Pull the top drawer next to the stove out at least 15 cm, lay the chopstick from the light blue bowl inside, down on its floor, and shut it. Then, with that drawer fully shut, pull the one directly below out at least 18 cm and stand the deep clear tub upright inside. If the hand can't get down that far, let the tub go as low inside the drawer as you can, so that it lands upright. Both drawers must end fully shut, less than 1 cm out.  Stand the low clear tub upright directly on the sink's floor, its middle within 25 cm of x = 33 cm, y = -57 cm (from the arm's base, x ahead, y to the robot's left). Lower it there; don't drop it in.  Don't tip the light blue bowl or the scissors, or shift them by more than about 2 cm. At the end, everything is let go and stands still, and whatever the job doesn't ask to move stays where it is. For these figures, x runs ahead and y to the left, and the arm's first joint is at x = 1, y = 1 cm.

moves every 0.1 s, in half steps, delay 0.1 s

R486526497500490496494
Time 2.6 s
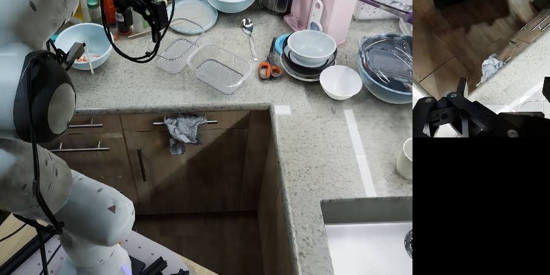C554 R467695466500599489424507564088e432624358

R471552495500482491494
R459574493501474485495
R469562491503476486500
R469562487503474484494
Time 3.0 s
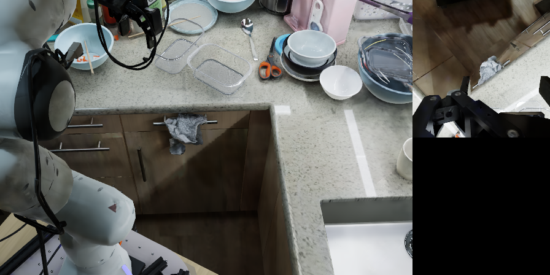C554 R461704466504599487419511558082e432624358

R470562483504472482494
R464570482505468480500
R473554482505474485500
R470556483505474485495
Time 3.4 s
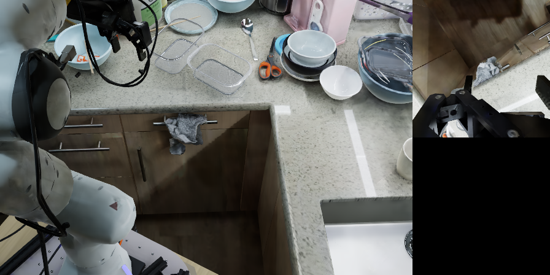C554 R455714465512598488414517547076e430625356

R472560484505472485495
R468570484504468482495
R476554486503474484500
R473556487503472484494
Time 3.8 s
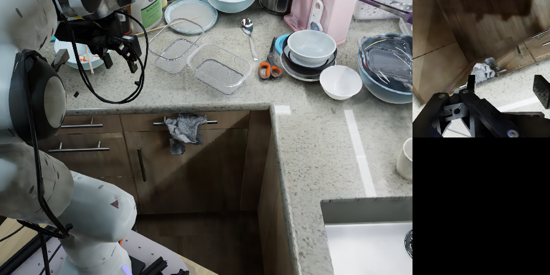C554 R450724464520597490410522536070e429625355

R472558489506472483494
R465568490506468483495
R474554489505476485500
R471556490505476485494
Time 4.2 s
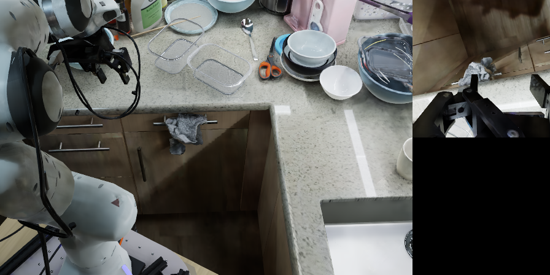C554 R444733462527596494407528524064e428625355

R470560494505476485494
R462572495504472482495
R469560496504478487500
R465564499504478487495
